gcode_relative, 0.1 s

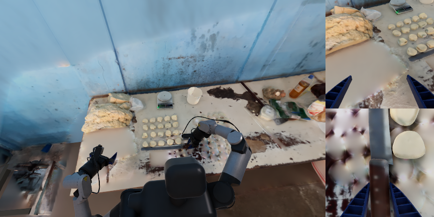R 409 -175 18, -9 39 -92, 99 -5 -12, 35. L 344 410 205, 77 -32 -56, -39 -92 -2, 102. Camera -85 52 1181, 61 -3 -79, -9 -100 -3

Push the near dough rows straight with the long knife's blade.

T1 G91 G1 X-4.4 Y0.4 Z-0.1 A0.0 B0.0 C0.0 S0.0
